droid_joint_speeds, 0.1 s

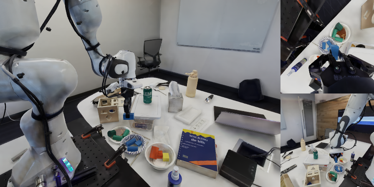R joints 55 15 -42 -153 14 154 47, 371 50 194, -14 -9 -99, 73 66 -16, 30. Camera -20 -459 646, 62 64 -45, 71 -70 -2

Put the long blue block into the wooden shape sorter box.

[0.06, 0.05, 0.13, 0.15, 0.02, -0.15, 0.19, 1.00]
